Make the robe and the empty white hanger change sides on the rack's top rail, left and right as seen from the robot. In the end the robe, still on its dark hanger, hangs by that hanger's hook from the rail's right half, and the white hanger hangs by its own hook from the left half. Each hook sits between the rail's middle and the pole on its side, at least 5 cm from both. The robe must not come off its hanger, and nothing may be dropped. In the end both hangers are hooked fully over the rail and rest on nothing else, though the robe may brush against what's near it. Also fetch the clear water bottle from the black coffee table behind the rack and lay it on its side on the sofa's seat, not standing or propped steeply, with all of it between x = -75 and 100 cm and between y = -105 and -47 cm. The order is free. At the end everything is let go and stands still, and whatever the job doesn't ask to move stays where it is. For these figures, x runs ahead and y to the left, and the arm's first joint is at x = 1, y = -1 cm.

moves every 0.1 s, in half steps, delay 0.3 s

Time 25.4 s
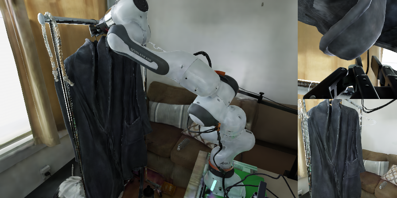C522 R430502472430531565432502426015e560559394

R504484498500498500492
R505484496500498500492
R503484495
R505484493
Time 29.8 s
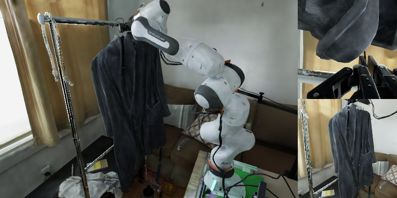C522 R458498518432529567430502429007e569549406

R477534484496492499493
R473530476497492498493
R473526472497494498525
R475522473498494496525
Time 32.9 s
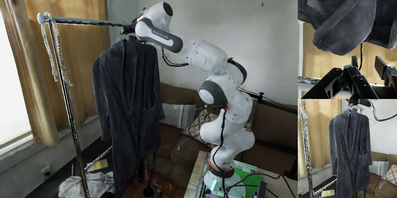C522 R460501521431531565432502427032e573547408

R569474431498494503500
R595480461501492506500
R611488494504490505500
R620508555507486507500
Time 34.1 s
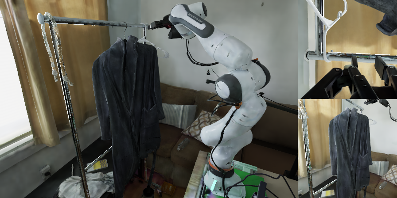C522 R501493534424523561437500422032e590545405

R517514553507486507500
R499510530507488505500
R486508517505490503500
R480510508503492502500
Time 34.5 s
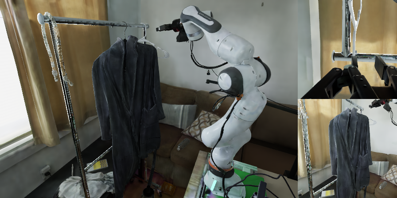C522 R516496551420517558442499419032e596542414

R477510506503492502500
R478512507502492501500
R480514508502492501500
R484514509502494501500
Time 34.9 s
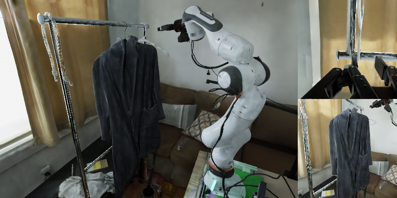C522 R517496553419515557443500418032e597542416

R490510508
R497504505
hold
R501496498
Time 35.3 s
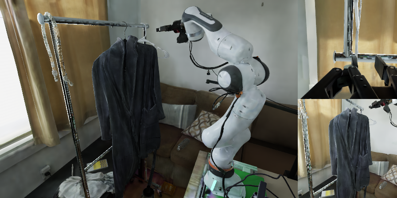C522 R515497554417515554445500416032e597542417

R502496497
hold
hold
hold
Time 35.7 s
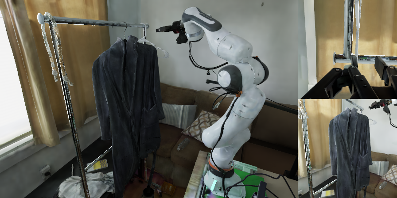C522 R515497554417515553446500416032e597541418

hold
R484504513
R465508530
R445512545
R429514558
R428512560
R434508557
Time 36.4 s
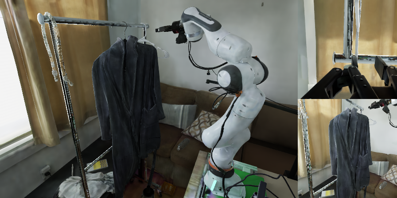C522 R514497555417514554446500416032e597541419

R450504548
R461500539
R469498532
R474496528
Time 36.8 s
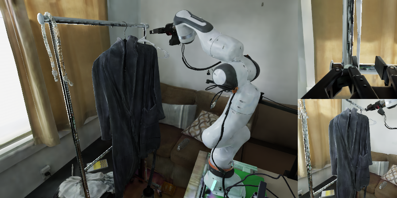C522 R503500562416514553446500416032e594541427

R473498525
R473500525
R473502525
R475502526
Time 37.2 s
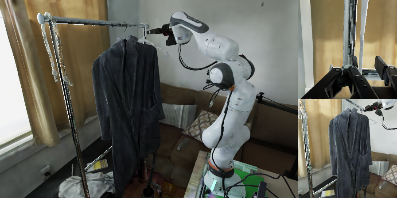C522 R499501565416513553447501415032e592541432

R480500523
R488498518496504499500
R493498514496504499500
R495498511
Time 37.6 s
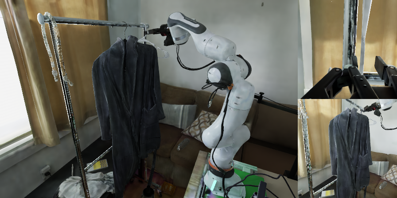C522 R496501567416513553447501415032e591542434

R495498511497504501469
R493500510497504501469
R494500508498504499472
R495502507498502499481
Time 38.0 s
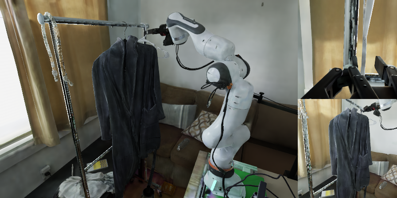C522 R495501568416514553447501415032e590542436

R499482504498502499490
R503464502500500500494
R506444499500500500494
R505434496500498500494
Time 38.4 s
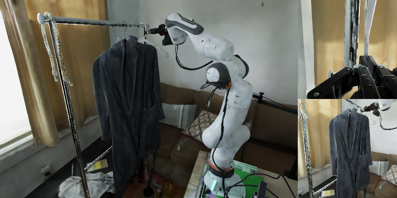C522 R494501569417514554445500417006e590542437

R521434487
R535438480
R557448473
R573458465
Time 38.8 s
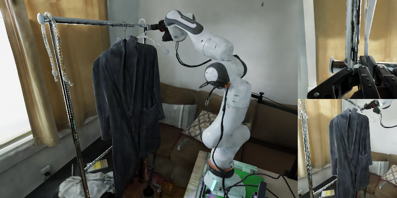C522 R494493569418514556444500417006e589542439

R569470463
R562480460
R539490464
R522500471497494501494
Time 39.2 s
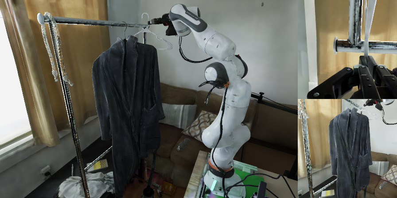C522 R501484567418513556444500417006e590542440

R513508477496494499494
R510512482496496499494
R510512482
R511512483
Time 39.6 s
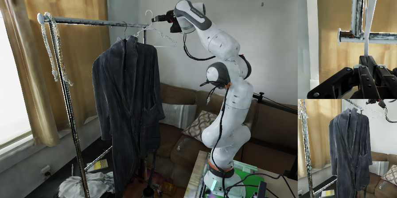C522 R506481564418513556443501418006e591542437

R510510485
R509508487
R507504490
R502502494
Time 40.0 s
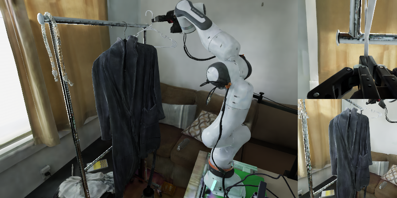C522 R506482564418514555444500417006e592542437

hold
hold
R497500505
R499500504
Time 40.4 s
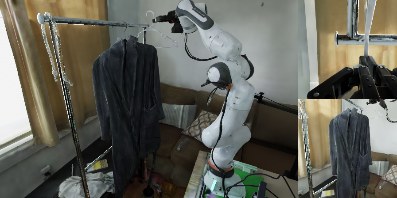C522 R508482561418515555445499417006e592542434

R498498503
R499496504
R499496504
R499496504
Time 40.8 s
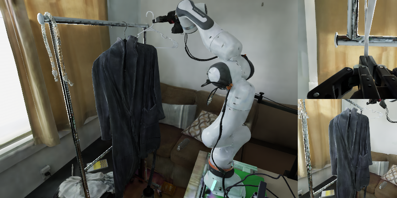C522 R508483561418515555445500417006e592542434

R499496504
R520486492
R542476481
R583456457
R613440437
R635428413
R643424397
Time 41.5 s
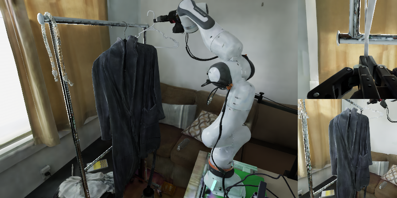C522 R511481561418514555444500417006e593541433

R628428377
R611434363
R568446343
R534456330
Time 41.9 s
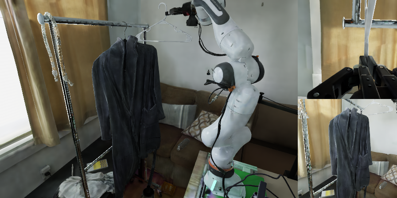C522 R528472552418514555444500417006e597541427

R488474322493500503494e522524387
R461494323492502502494e518530382
R433512328491502499494
R417522334493504500494
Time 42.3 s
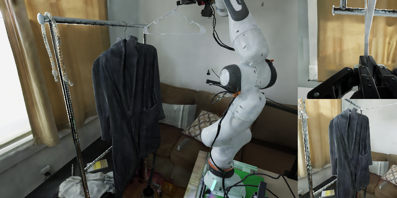C522 R542459526417512554446503416006e600543413

R413524341493506500494
R412524348493508503494
R419520353493510503494
R421518356495512504494
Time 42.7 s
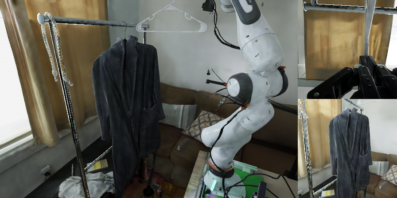C522 R533456501415513551448503414006e601546399

R423514360496514502494e487542431
R422512362496514502494e485538441
R414512366495514504494
R407510371497512505494
